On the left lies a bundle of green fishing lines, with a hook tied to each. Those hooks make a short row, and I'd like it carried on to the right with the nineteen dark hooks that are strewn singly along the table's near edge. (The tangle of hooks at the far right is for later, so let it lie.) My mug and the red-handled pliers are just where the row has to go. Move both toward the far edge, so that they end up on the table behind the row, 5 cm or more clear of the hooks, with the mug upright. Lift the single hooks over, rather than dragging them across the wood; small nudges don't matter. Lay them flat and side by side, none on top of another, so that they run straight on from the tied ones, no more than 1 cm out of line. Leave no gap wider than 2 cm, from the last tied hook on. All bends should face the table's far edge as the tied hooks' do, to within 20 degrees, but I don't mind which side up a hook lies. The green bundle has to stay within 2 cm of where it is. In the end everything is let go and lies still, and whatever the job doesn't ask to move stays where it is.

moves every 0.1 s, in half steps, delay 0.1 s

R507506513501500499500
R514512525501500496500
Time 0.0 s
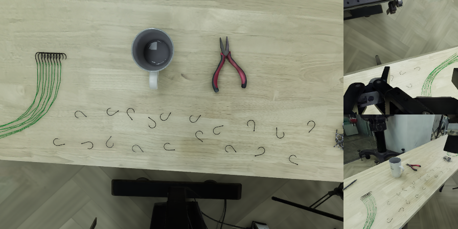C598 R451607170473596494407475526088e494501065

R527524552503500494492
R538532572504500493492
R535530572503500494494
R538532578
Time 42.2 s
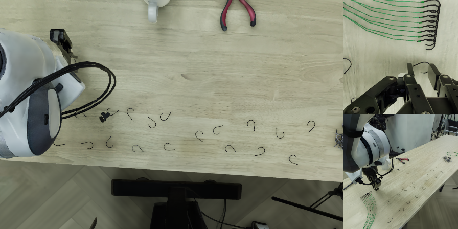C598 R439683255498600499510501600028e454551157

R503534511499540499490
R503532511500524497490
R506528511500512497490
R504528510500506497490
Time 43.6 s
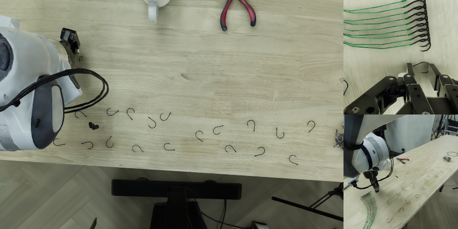C598 R439688256500600499526501596028e452556158

R499496501
R500494500
R500496497
R501498496
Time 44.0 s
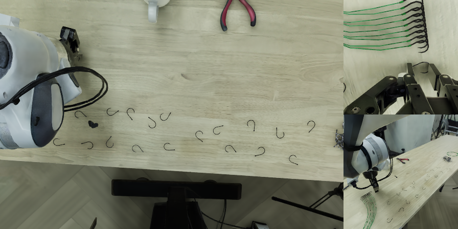C598 R439688257500600499526501596028e452556158

R501498496
R501498496
R501498496
R501498496
R501498496
R501498496500500500526
R501498496500500500526
R501488496500500500526
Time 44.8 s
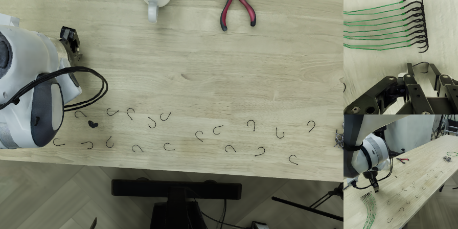C598 R439688257500600499526501596035e452556158

R501480496500500500519
R501470482500484500510
R504462467499466499500
R506464441499452499500
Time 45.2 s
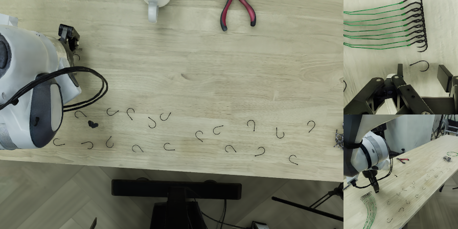C598 R439685256499600499522501598054e452554157

R508468421499444499500
R508476404500442500500
R508482395503440500500
R507486417504454499500
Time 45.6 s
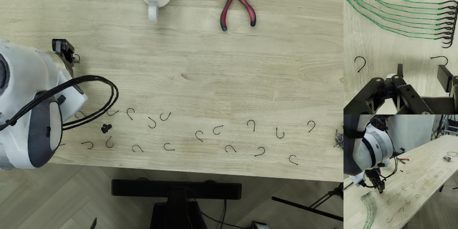C598 R440683245499600497496503600054e453545154

R508486415506454500500
R510486414506450500500
R510486431506460500500
R510486425506456500500
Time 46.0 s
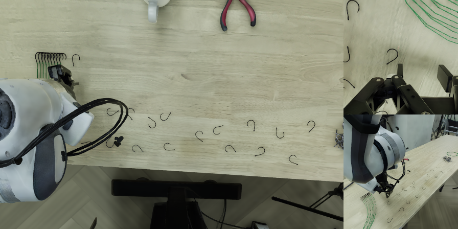C598 R441683233499600496476504597054e454538150

R510486422507450499500
R508486438507460499500
R508488432507456499500
R508488429507450501500
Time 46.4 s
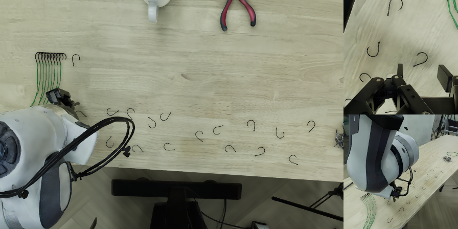C598 R442683222500600496458504591054e456532147

R508490426507442501500
R507492428507440501500
R507490450507456501500
R507492462507456501500
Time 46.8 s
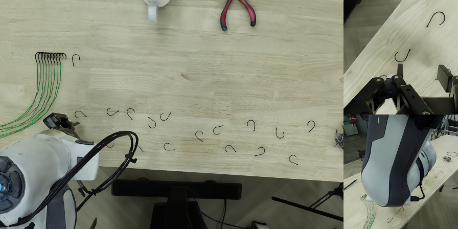C598 R442684211501600496437504578054e457528144

R506494469507454501500
R504496479507460501500
R503502486506458503500
R501506493506456503500
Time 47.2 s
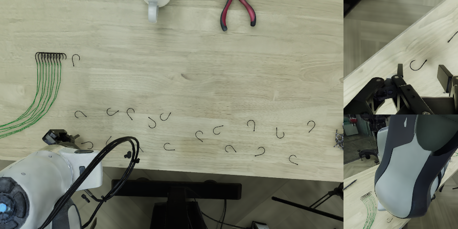C598 R443684205501600496424504565054e459526144

R501508499506458503500
R500510506507454501500
R499512510507448501500
R499514513507442501500
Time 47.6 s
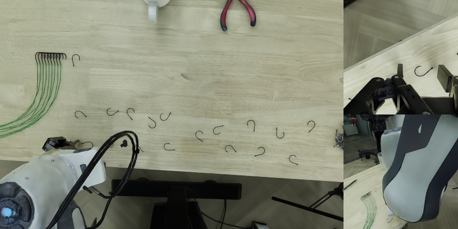C598 R443686203501600496412503548054e461526145

R497516514506440503500
R499516516506456503500
R497514517508472503500
R494512517508484503500
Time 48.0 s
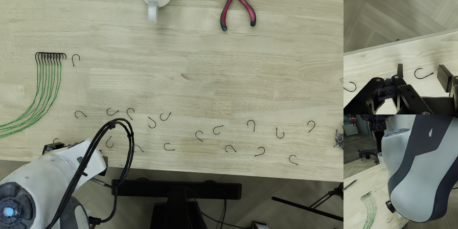C598 R444687203502600496404503528054e463526146

R493512516507488501500
R494510514507490501500
R496510516507492501500
R494508517507492501500
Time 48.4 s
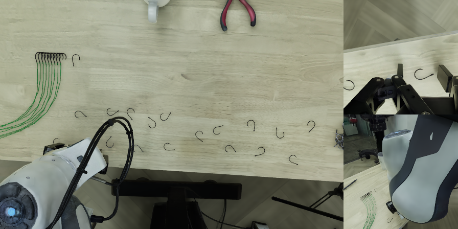C598 R444687203502600496403503526054e463527147

R494508517507494501500
R494508517507494501500
R494508517507494501500
R496508513504494501500
R497506508
R499504507
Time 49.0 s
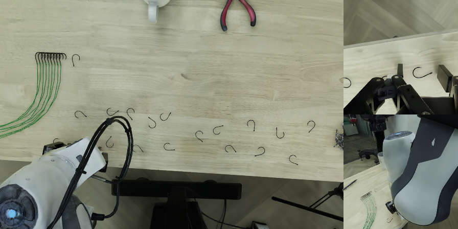C598 R443688204501600498403502523054e463527148

R499502507
R497500506
R497500506
hold
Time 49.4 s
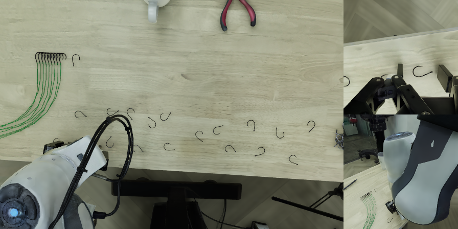C598 R443688205501600499403501523054e464528148

hold
hold
hold
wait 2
R500498497500500500460
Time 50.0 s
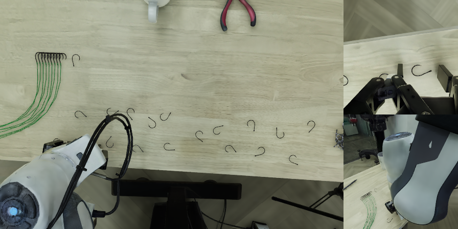C598 R443689205501600499403501523054e463528148

R500498497500500500460
R500498497500500500460
R500498497500500500460
R500500497500500500468
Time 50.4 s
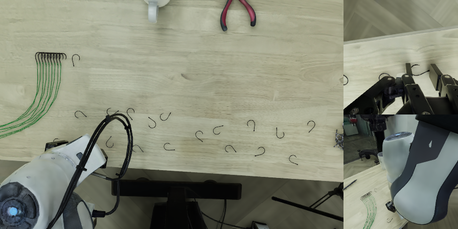C598 R443688205501600499403501523028e463528148

R501500496500500500472
R501500496500500500472
R501500496500500500472
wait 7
R501490496
R501482496
R501468510500484500490
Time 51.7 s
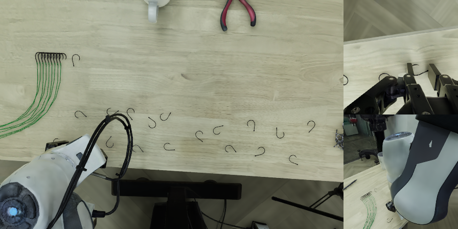C598 R443688205501600499403501523028e464528148

R501456524500468500490
R501452549500458500490
R504454572500452500490
R504462592497450500490
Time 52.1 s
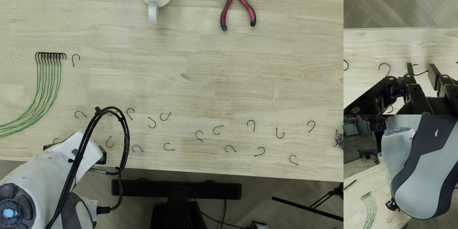C598 R443684208501600500400501504028e466526148

R504474606497450500490
R500484585497464500490
R499496589499464499490
R496504592499460499490
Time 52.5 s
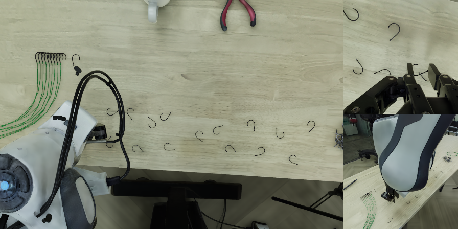C598 R445680220500600500402501482028e471527151

R493508578499468499490
R496508589499466499490
R499508598499460499490
R499506583499468499490
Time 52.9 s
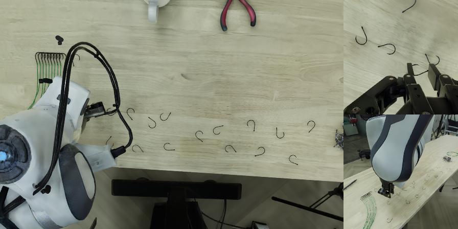C598 R445681230501600501407501463028e473531155

R499506589499464499490
R500506593499460499490
R497508599499452499490
R499508598499452499490
